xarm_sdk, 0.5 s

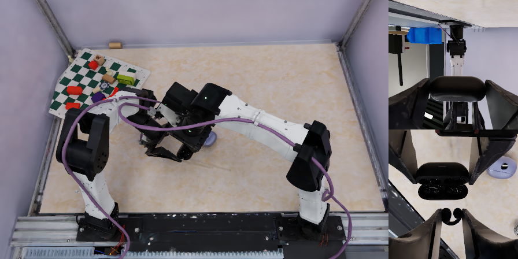R 214 37 168, 11 27 -96, 88 -47 -3, 26. L 220 76 120, -42 -70 -58, 87 -49 -3, 69. Camera -156 10 960, 47 3 -88, 0 -100 -4
right.set_servo_cartesian([214.2, 37.0, 167.8, -178.2, -17.2, 61.1])
right.set_gripper_position(252)
left.set_servo_cartesian([220.1, 75.8, 120.3, -177.1, 54.2, 62.7])
left.set_gripper_position(672)

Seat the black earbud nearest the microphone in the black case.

right.set_servo_cartesian([223.3, 48.2, 188.3, -179.1, -22.4, 60.8])
right.set_gripper_position(190)
left.set_servo_cartesian([220.1, 75.7, 120.4, -177.1, 54.4, 62.7])
left.set_gripper_position(271)
